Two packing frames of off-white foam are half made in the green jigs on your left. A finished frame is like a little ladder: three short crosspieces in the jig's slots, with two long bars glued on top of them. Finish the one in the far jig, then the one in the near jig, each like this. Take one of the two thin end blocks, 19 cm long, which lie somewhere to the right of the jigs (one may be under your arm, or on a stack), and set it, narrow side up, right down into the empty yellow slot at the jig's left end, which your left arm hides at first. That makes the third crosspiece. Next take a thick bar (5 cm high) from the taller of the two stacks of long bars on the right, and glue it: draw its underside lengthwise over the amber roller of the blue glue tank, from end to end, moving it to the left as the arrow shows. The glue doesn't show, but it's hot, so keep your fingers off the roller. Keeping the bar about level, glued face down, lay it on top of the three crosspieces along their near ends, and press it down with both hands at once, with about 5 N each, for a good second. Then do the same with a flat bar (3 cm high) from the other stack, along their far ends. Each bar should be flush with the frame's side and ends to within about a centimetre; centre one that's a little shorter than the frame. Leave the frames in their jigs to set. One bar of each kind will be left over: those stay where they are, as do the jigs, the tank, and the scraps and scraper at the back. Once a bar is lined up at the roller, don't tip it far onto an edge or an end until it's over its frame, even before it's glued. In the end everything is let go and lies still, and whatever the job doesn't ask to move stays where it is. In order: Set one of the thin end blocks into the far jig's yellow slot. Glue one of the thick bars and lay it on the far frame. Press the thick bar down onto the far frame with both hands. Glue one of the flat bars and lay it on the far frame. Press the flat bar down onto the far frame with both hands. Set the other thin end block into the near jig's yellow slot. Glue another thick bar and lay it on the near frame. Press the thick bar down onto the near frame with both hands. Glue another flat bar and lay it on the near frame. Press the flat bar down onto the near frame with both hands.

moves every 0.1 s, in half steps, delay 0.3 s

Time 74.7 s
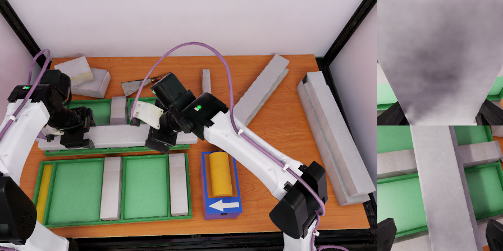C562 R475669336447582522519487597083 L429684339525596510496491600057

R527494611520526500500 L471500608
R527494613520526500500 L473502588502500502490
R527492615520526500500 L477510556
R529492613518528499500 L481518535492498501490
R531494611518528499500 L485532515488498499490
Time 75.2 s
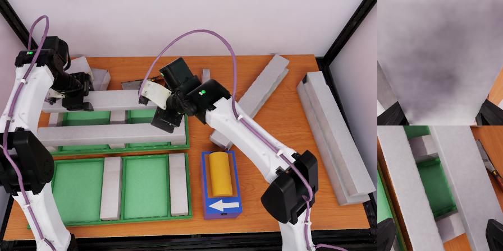C562 R481670355453580536532477592083 L424685370524595520496481598057

R531496609518528499500 L487542507486498499490
R529516593512524497500 L489556493482498499490
R522534578506522495500 L491558491482498499490
R516556553498516494500 L491548491484498499490
R509568533493510493500 L493538493488498499490
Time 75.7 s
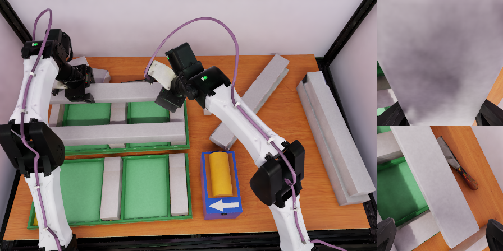C562 R485670373459576550543468584083 L422691378524596517496484599057

R509574517489508493500 L492524495492498501490
R509570515489506493500 L493516493494498502490
R509560513491506493500 L493514493
R509550513492506495500 L492516495494498502490
R511532509494506496500 L493516493494498502490
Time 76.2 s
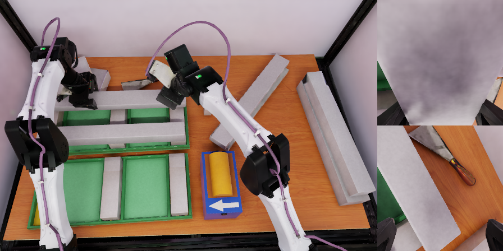C562 R486682380466579550546467583083 L422699378524597509496492600057

R511514509498506498500 L493514493494498502490
R511504509500506500500 L493508493
R511500509500506500500 L491506493
R511502509 L490506495
R511500509 L490506495
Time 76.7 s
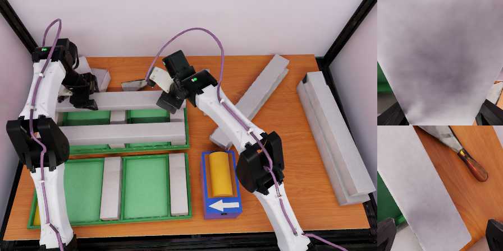C562 R485689381468582548545469584083 L422701378524597508496493600057

R509500509 L492506495
R507500507 L492506495
R504500504 L492506495
L494504496
L496504496
R498504498 L498504496
